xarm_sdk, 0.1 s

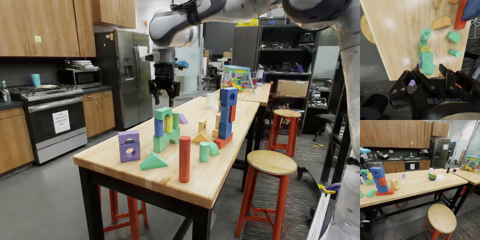R 659 -14 209, 0 0 -100, -99 -14 0, 66. Camera 88 582 399, 60 -74 -30, -77 -63 1
arm.set_servo_cartesian([658.6, -14.3, 208.7, 179.9, -0.3, -81.8])
arm.set_gripper_position(642)

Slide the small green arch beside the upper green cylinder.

arm.set_servo_cartesian([661.3, -14.8, 201.1, 179.9, -0.1, -81.9])
arm.set_gripper_position(636)
